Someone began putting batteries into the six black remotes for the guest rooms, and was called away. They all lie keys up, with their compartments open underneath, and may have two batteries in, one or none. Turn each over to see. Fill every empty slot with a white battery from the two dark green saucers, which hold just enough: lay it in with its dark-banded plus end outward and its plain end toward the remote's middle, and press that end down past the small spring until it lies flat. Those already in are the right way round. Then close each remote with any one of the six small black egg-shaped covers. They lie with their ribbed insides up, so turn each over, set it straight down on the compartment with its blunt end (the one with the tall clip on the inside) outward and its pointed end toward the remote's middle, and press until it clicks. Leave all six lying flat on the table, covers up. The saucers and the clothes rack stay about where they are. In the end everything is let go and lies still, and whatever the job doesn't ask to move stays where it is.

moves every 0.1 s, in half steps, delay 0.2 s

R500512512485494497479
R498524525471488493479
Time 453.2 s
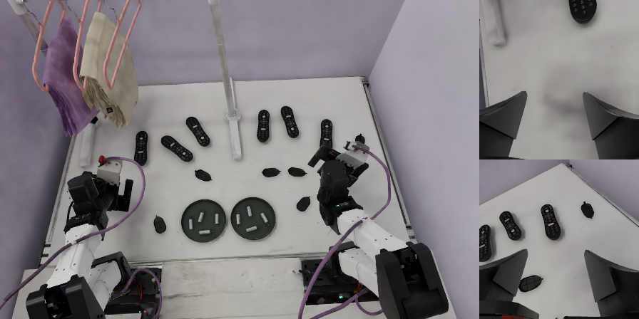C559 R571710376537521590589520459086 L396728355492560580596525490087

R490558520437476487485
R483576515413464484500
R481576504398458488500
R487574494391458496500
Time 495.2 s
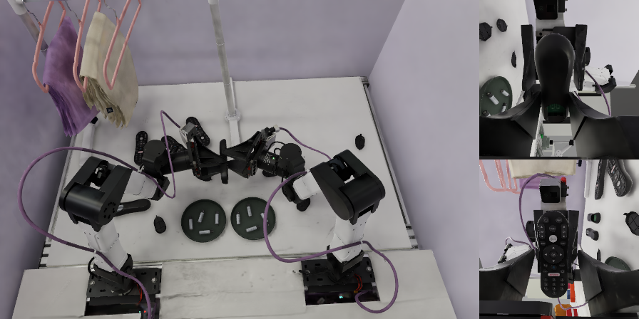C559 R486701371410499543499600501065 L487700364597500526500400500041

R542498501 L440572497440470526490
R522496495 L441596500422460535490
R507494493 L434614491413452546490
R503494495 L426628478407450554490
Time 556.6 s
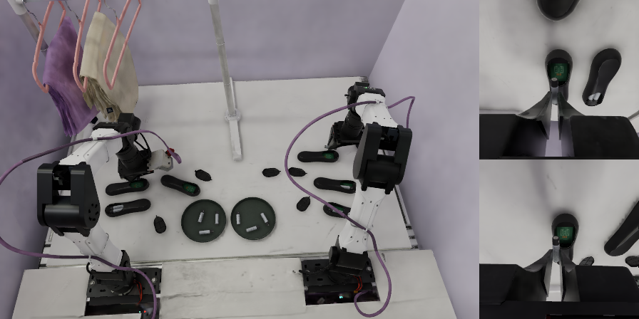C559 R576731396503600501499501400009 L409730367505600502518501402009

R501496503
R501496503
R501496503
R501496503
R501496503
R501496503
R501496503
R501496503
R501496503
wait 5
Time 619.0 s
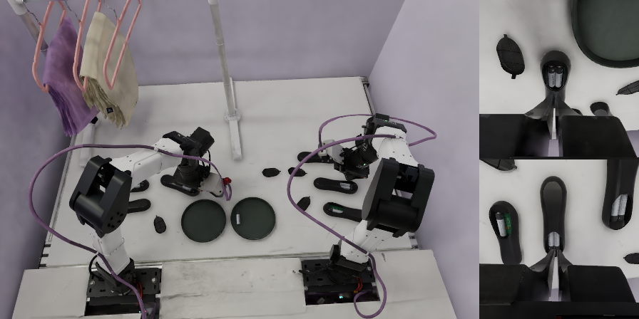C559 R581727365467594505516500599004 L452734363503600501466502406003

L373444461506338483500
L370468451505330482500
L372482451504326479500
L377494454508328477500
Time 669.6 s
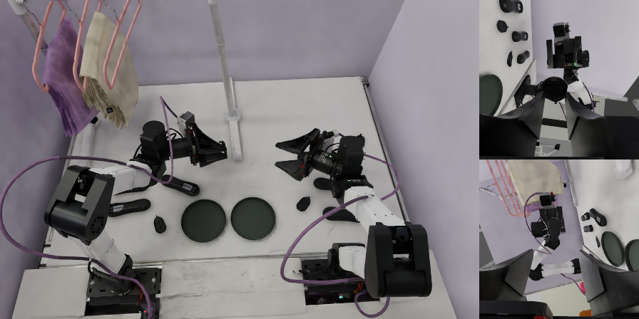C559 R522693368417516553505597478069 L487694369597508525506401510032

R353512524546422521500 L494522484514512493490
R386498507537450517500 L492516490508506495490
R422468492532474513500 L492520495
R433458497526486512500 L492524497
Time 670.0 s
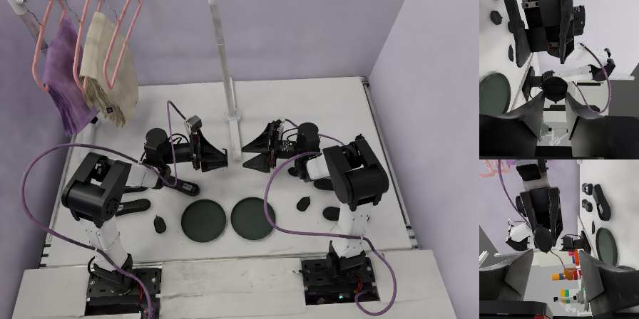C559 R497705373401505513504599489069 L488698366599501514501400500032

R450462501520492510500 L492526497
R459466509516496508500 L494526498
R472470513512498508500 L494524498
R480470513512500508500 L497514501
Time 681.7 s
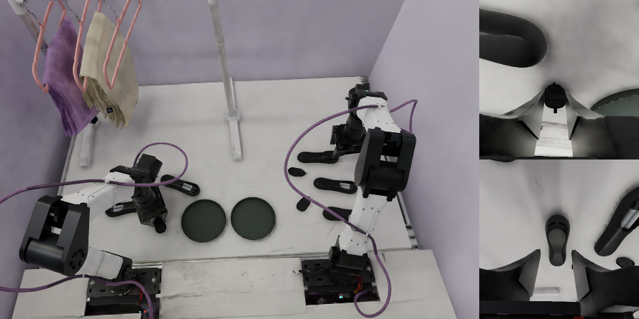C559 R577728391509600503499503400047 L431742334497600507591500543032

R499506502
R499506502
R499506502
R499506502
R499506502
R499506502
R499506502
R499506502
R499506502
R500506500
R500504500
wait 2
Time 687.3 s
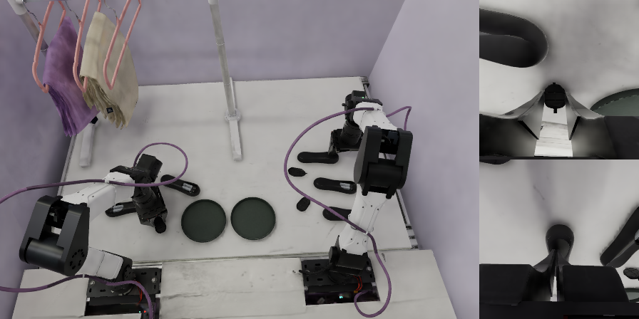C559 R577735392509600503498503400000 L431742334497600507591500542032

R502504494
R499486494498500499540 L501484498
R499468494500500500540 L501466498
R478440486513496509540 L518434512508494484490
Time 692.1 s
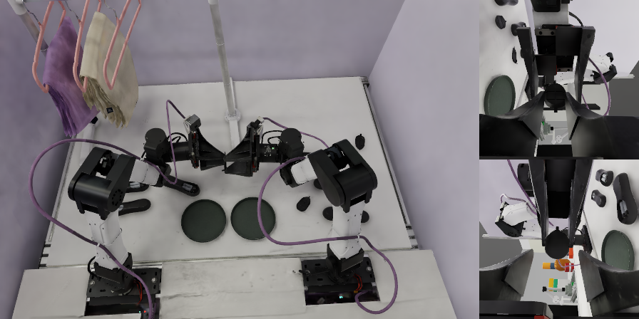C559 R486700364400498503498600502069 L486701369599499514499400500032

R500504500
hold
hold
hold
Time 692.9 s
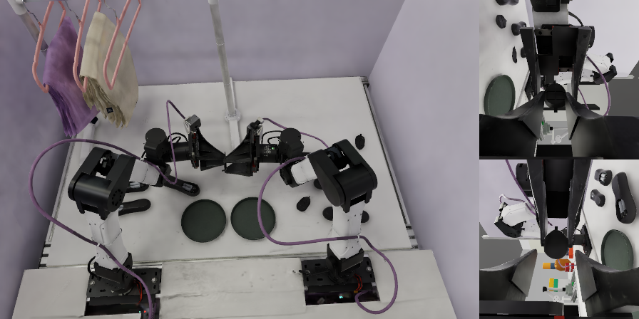C559 R486701364400499503499600501058 L486701369599500514500400500032

R500500500500500500490
R500500500500500500491
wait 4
L500500500500500500524
L500500500500500500524
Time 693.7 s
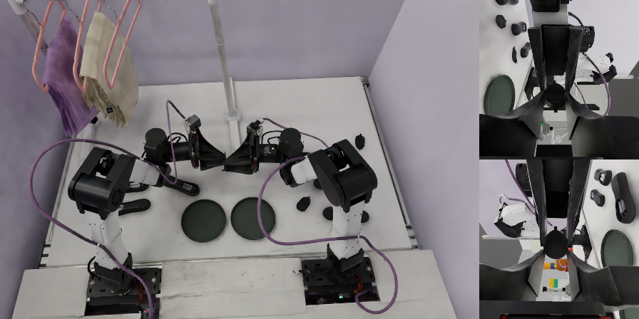C559 R486701364400499503499600501033 L486701369599500514500400500032

L500500500500500500520
hold
hold
hold
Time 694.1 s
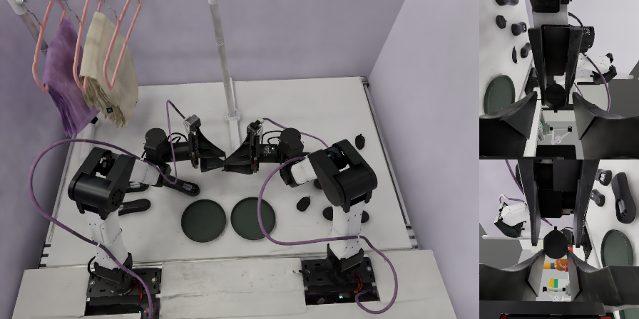C559 R486701364400499503499600501033 L486701369599500514500400500055

hold
R516500501 L482500498
R531502501501502498490 L466500497
R549524501514508490490 L450502496
R564548504526514479490 L443502492
R586574503537524462490 L463502488
R602594502543530449490 L482500484500508500500
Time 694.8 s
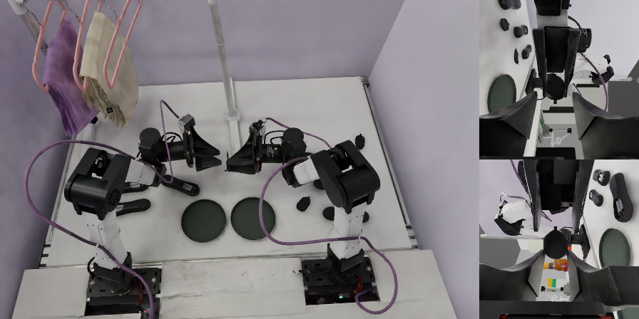C559 R489701364400500504501600505033 L481701371599500517500400501055

R617602488540528438490 L496500483503508499500
R627608480537526431490 L501500484503508499500
R637610465534516422490 L502500487501506498500
R643612449532510414490 L502500487503506499500
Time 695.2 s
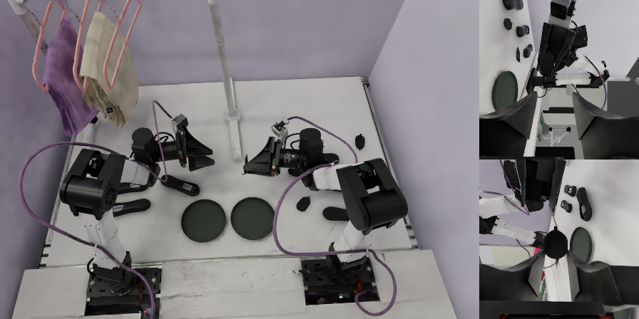C559 R503708365404517521522594526033 L477701371598500517500400502055

R656608439533494402490 L500500488
R666606431532482392490 L503502492
R680596436531462379490 L501500496
R688574446531446372490 L501500498
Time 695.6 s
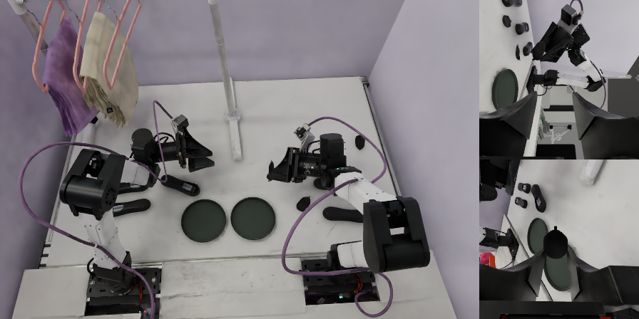C559 R523716362418545537558569544033 L477701370599500515500400501055

R695546464526422372490
R699530472518406373490
R700520482499388385490
R698520485479376396490
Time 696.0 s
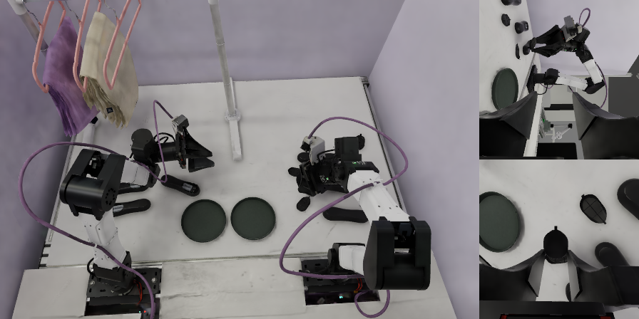C559 R549724358448578536572518567033 L477701369599499515499400500055

R677518498467390419490
R657516509461408439490
R609508509469440463490
R569502507480466480490
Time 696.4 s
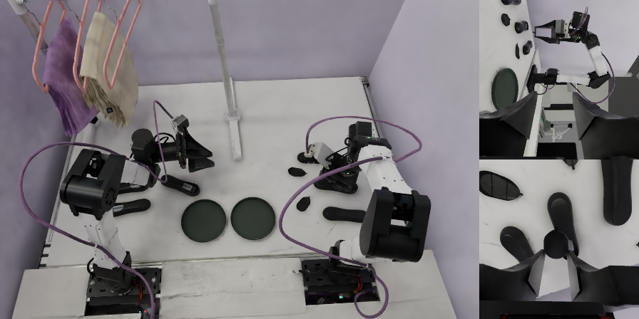C559 R576726361480597515534492594033 L477701369599499514499400500055

R537502495487484491490
R523502491488494497490
R515504491488500500490
R512506489487502501490
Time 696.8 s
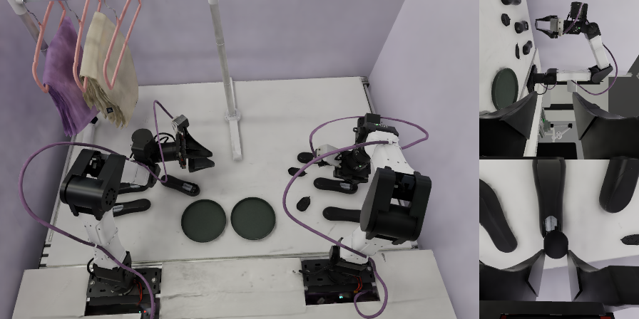C559 R586726365490599507514494599033 L477701369599499514499400500055

R507508485487504501490
R506510483489504502490
R507510485489504502490
R507510485489504502490
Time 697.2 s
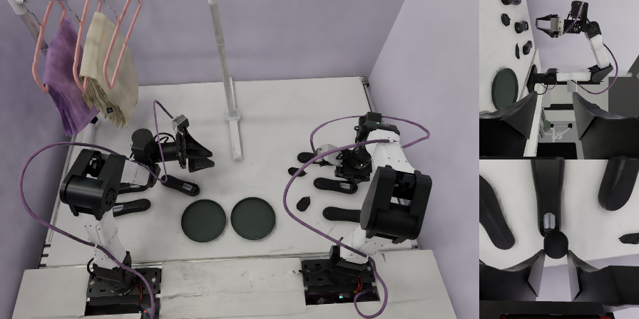C559 R587725366491599507513494599033 L477701369599499514499400500055

R504508486490504501490
R501504491493502500490
R501500496
hold
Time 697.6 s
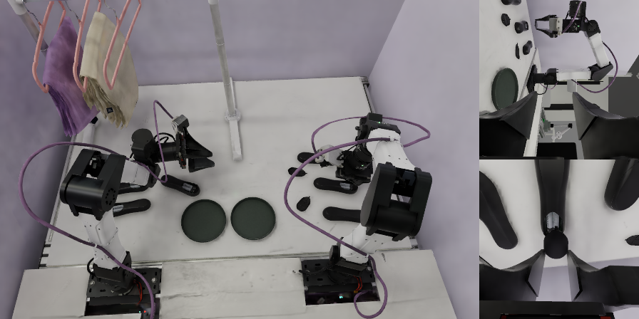C559 R588726364490599503514498599033 L477701369599499514499400500055

hold
hold
hold
R501514498
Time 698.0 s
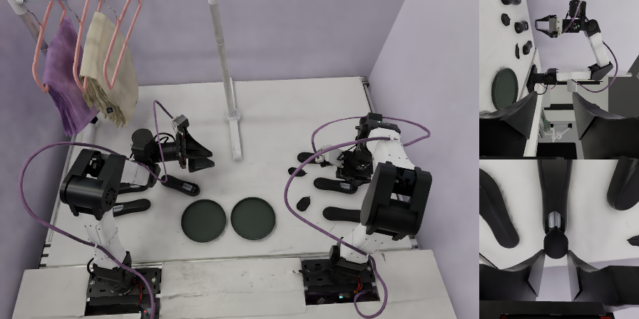C559 R588726364490600502514500599033 L477701369599499514499400500055

R501528498
R502540497
R500550493
R499548490497500501490
R500538493
R501532498
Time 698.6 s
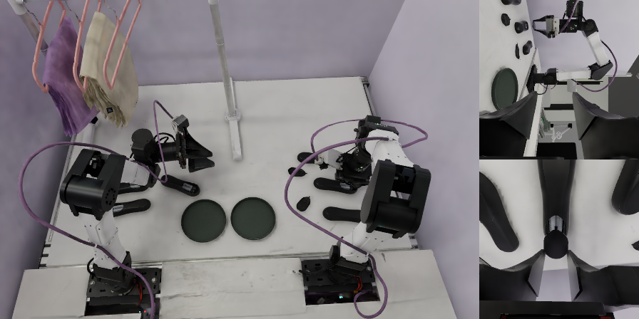C559 R588730363490600500514501599033 L477701369599499514499400500055

R501530496
R500528493
R499528490
R498522492
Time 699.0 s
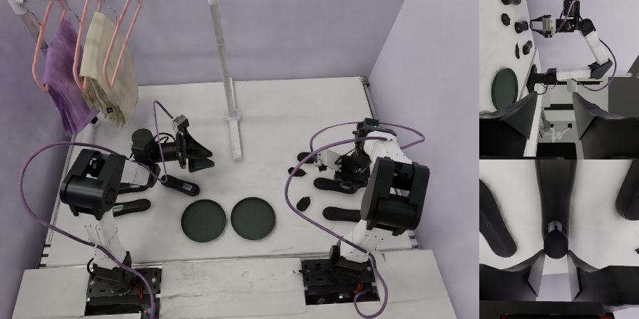C559 R588733363490600500514501599033 L477701369599499514499400500055

R498520492
R500518493
R498516492
R499516490
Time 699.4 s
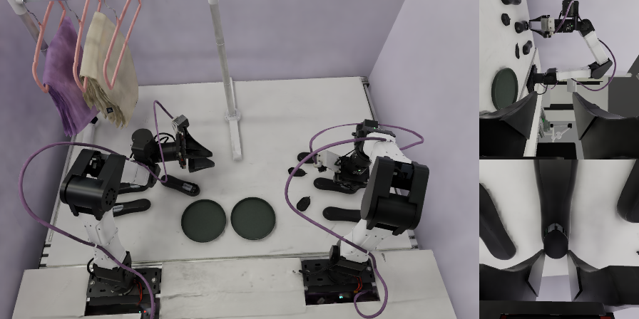C559 R588734363490600500514501599033 L477701369599500514500400500055

R499516490
R499514490
R501508496
hold
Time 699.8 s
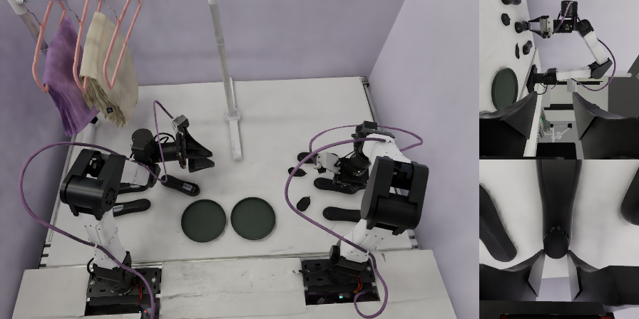C559 R588735363490600500514501599033 L477701369599500514500400500055

hold
hold
hold
hold
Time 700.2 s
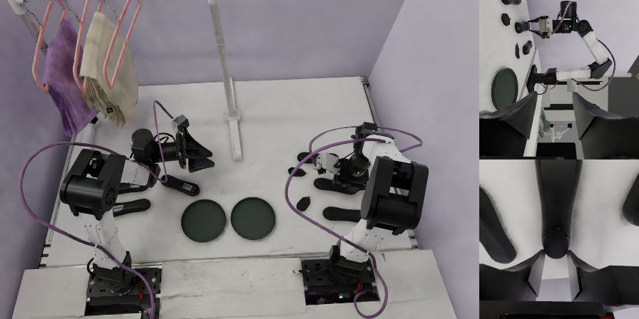C559 R588736362490600500514501599033 L477701369599500514500400500055

hold
hold
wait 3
R499498502500498500516
R498498503500498500516
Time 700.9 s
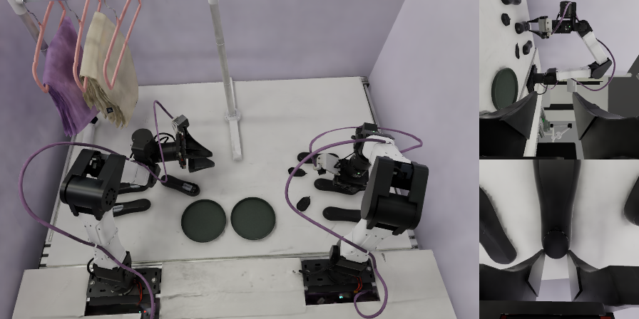C559 R588736362490600500514501599033 L477701369599500514500400500055

R498498503500498500513
R499498504
R501498503
R501498503
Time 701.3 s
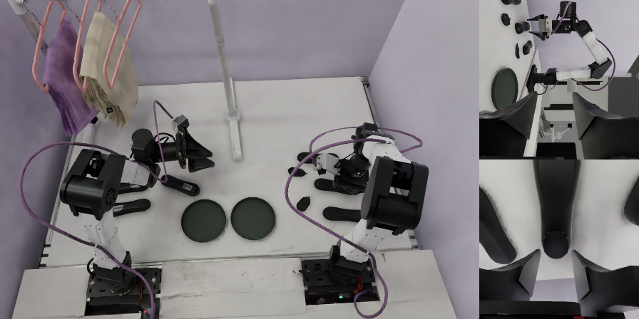C559 R588736362490600500514501599047 L477701369599500514500400500055

R501498503
R499498502
hold
R500490500
R498484499
R490470501498502499500
R484456506501504496500
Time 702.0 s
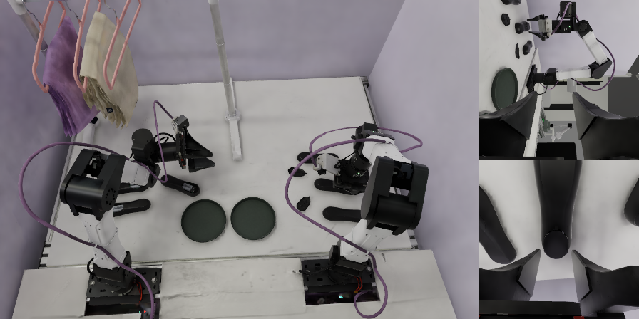C559 R588736362490600500514502599047 L477701369599500514500400500055

R475448513503506495500
R468446513506508494500
R477458506505508496500
R488468504505510496500
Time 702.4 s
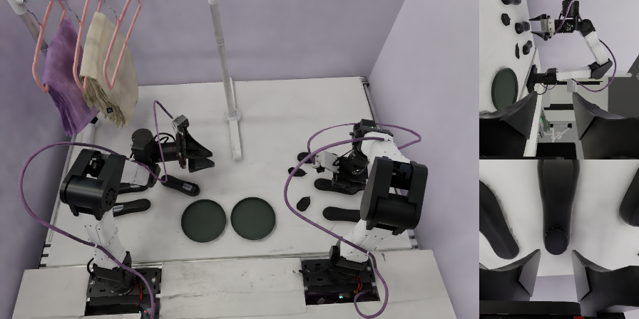C559 R586733363491600498513503599047 L477701369599500514500400500055

R497478501504508498500
R498482503504506498500
R497482505506504499500
R498482506506504499500
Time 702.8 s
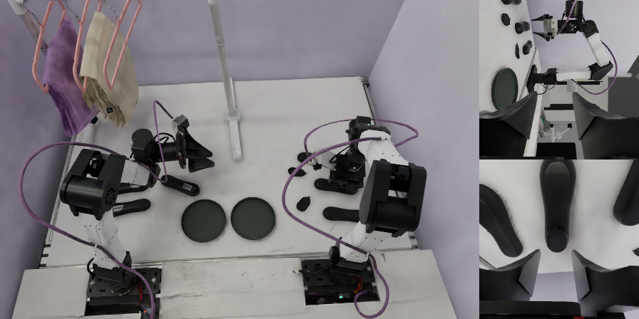C559 R584730363492600499515503599047 L477701369599500514500400500055

R497484508506504499500
R498488506
R498496503
hold
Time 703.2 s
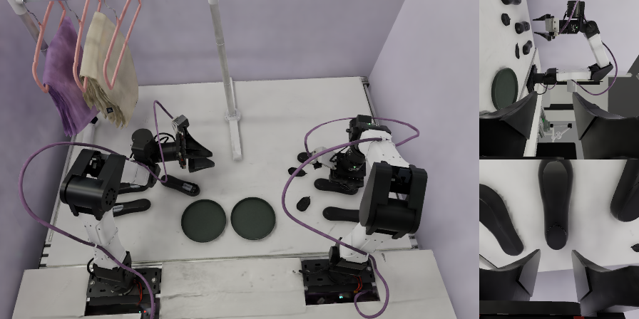C559 R584728363492600501517501599047 L477701369599500514500400500055

hold
hold
R500502500500500500460
R500502500500500500460
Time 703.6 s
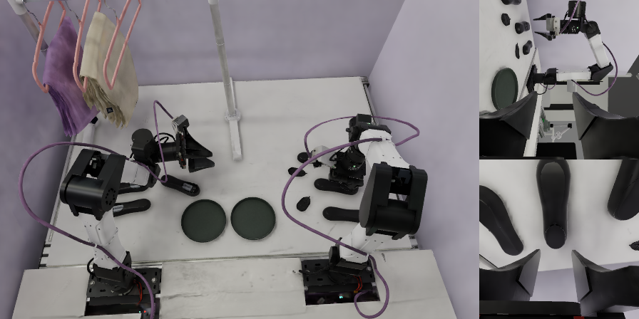C559 R584728364493600501517500598047 L477701369599500514500400500055

R500502500500500500464
R500502500500500500493
hold
hold
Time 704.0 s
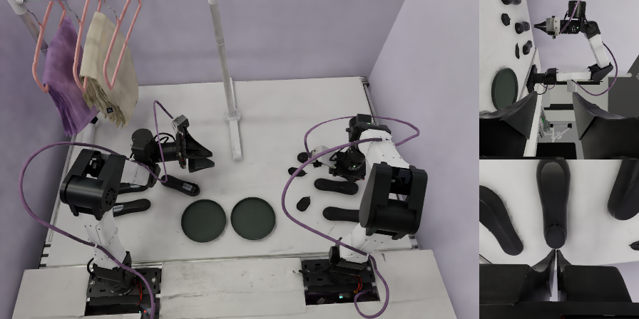C559 R584728364493600501517500598001 L477701369599500514500400500055

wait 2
R500508500
R500516500
R501530498
R501544496
R499550494
R499548494
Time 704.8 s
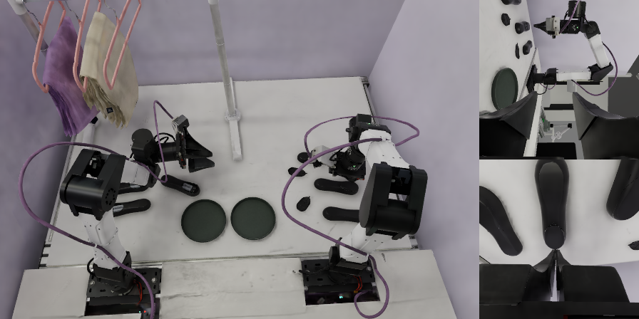C559 R584729364493600502517499598000 L477701369599500514500400500055

R499550497
R501552496
R498560482492498502500
R495562468484498502500
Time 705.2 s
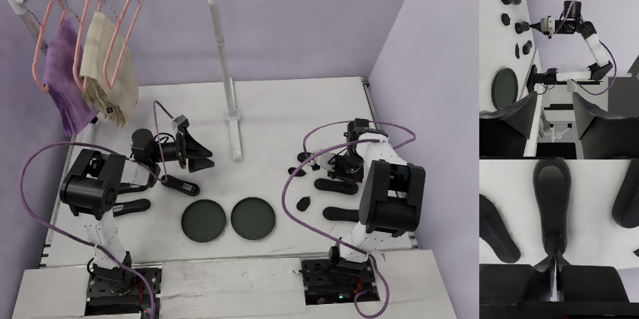C559 R584733364493600502517500598000 L477701369599500514500400500055

R496548469486498503500
R495544471486500503500
R496524483493500503500
R499504497499500502500
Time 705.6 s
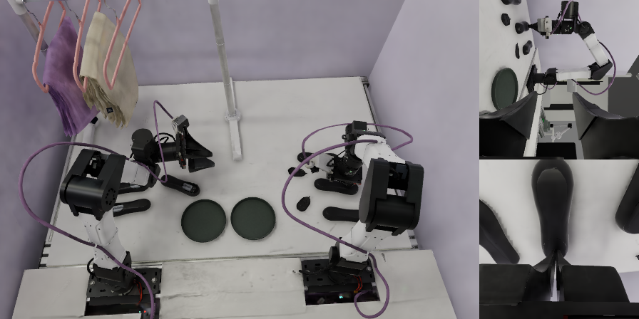C559 R584735363494600502517500599000 L477701369599500514500400500055

R499506497
R499506497
R499506497
R499506497
R499506497
R499506497
R499506497
R499506497
R498486496498502503540
R495466497498502503540
R480448494497530501540
R464432493497558501518
R442442486498600499514
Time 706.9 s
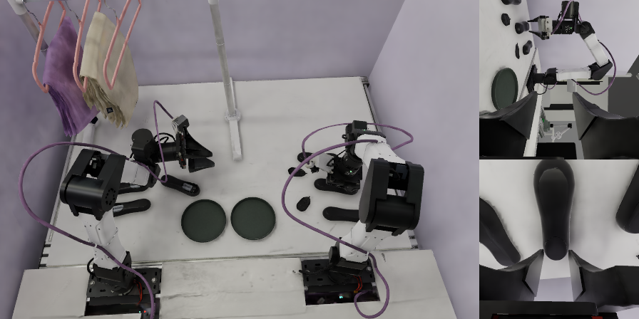C559 R584734363493600501518501598039 L477701369599500514500400500055

R425458475495632497507
R419480464495658497500
R419490464496674495500
R417500466499684494500
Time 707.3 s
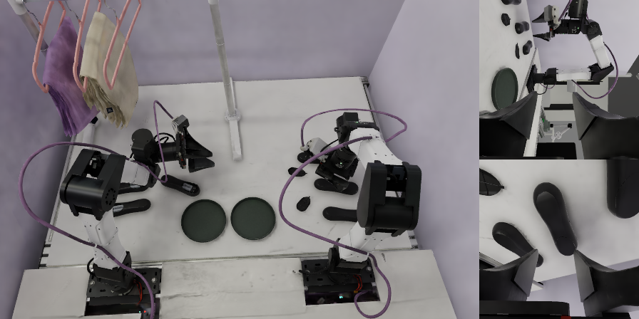C559 R575728362493600502555502584054 L477701369599500514500400500055

R416508464502692494500
R412520459503698495500
R408528457506702494500
R421528470509680494500
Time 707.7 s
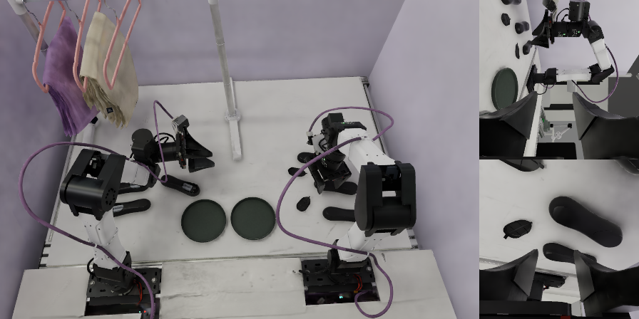C559 R564729357496600501597504526055 L477701369599500514500400500055

R432526484512660493500
R454518497513618494500
R477510509513576494500
R496502517510542495500
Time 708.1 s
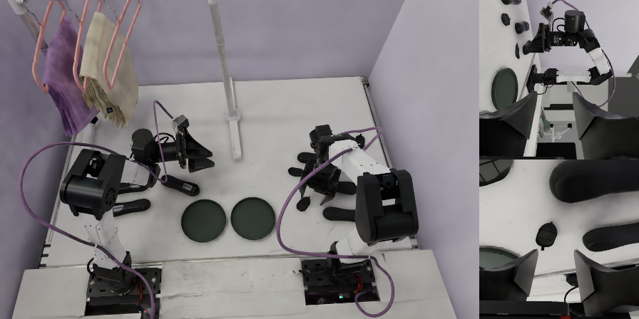C559 R553733349500600501590501456055 L477701369599500514500400500055

R504500517509522494500
R505500510506512494500
R507500507506508494500
R506500506506504494500
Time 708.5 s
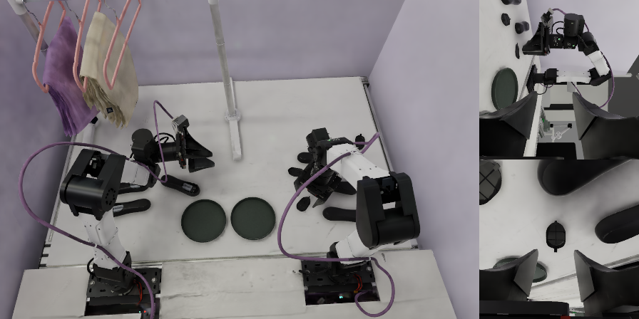C559 R550733350501600503577501437055 L477701369599500514500400500055

R505500503
hold
hold
hold
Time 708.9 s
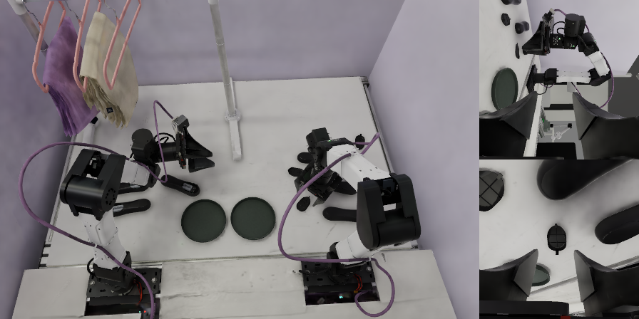C559 R551733351503600506575502434055 L477701369599500514500400500055

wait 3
R499510502
R499518504502498501500
R500532507
R500540507
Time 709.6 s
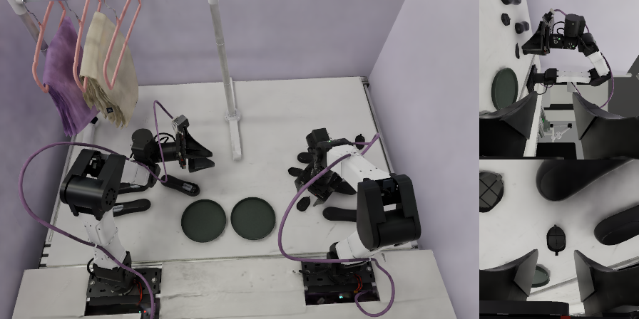C559 R551734351504600506575501434055 L477701369599500514500400500055

R501542506497496501500
R502540501
R502528504
R501516503
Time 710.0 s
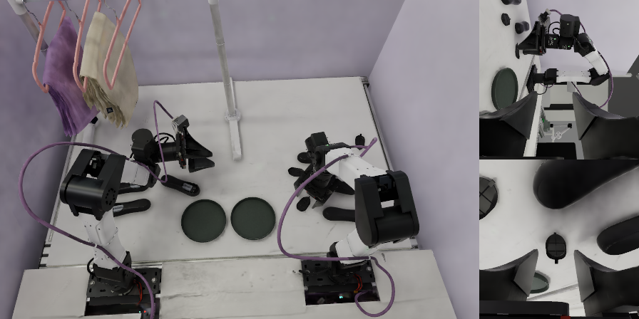C559 R551738351504600506575502434055 L477701369599500514500400500055

R501510506
R501508503
R503508499
R501508498
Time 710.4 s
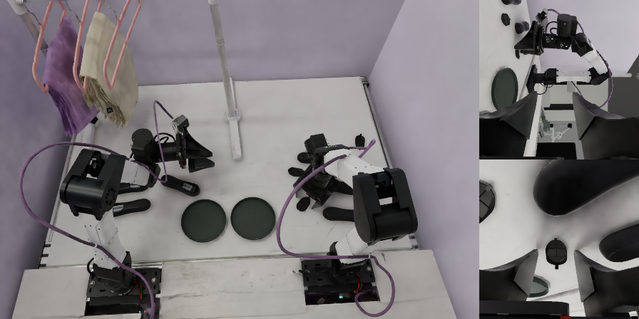C559 R551740352503600507576502435055 L477701369599500514500400500055

R501506498
hold
hold
hold
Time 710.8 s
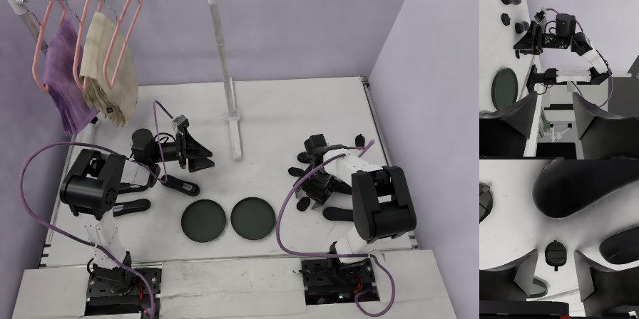C559 R551741352504600506576501435055 L477701369599500514500400500055

hold
R500498500499500502468
R500498500499500502468
R499498502499502502477
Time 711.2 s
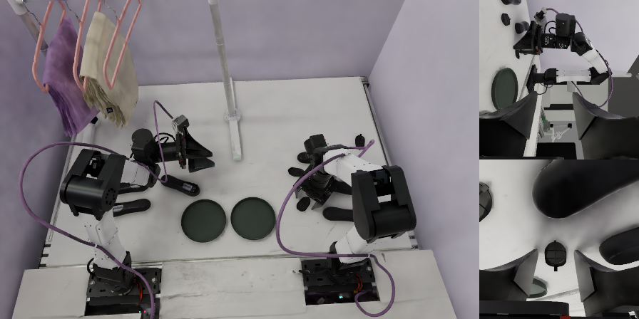C559 R551741351504600506577501436050 L477701369599500514500400500055

R499498502500502500491
R499498502500502500491
R499498502500502500491
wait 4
R499484502 L498500496500500500514
R499470502 L495500492500500500514
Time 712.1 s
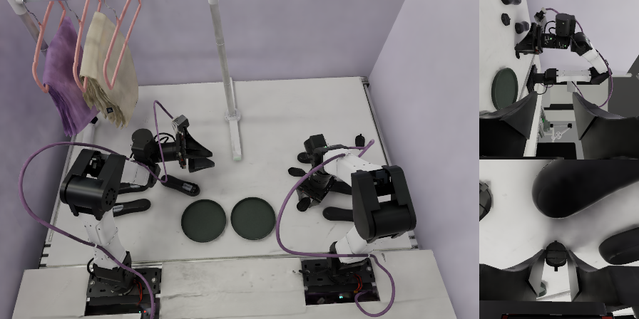C559 R551741351504600506577501436032 L477701369599500514500400500055

R484438506510502511490 L495498490500498500510
R471412508517504521490 L492498487
R427396529536506552490 L490494486
R387392549548508577490 L490488486
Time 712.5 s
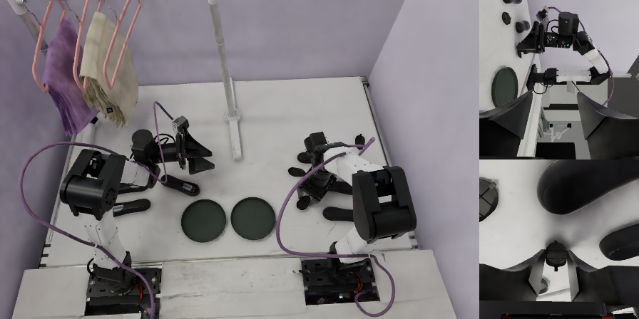C559 R550738352502600507577503436032 L477702368599500514500400502069

R358384568559502600490 L489482488506496499500
R342376581567494613490 L489478488507496500500
R348368573571482611490 L490478489508496498500
R358354568576474607490 L493480488507496500500
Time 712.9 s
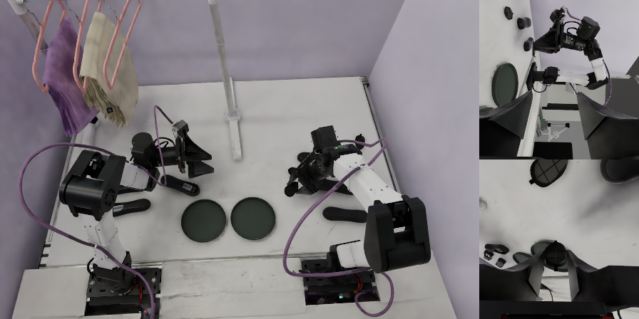C559 R537723358471591529568541439032 L477703366599501514500400504069

R372350550577464598490 L495486490507496500500
R381348533578456589490 L495488490507496500500
R391356510576448581490 L495486492507494500500
R397366493575442575490 L497488491507496500500
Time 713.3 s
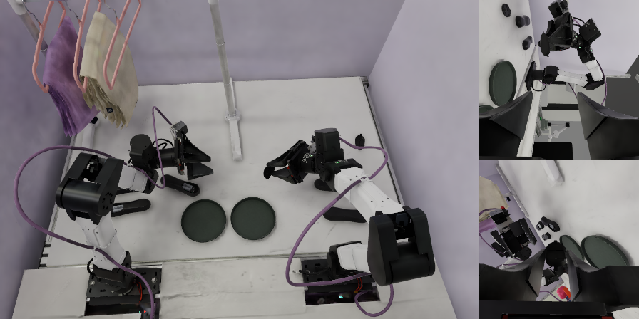C559 R519709367432557547541582460032 L476702364599501515500400504069

R393402481562430566490 L500486493507496500500
R385430471553420561490 L504486493509496501500
R380464479541420551490 L508488495507496500500
R383476493535426542490 L512488496507498500500
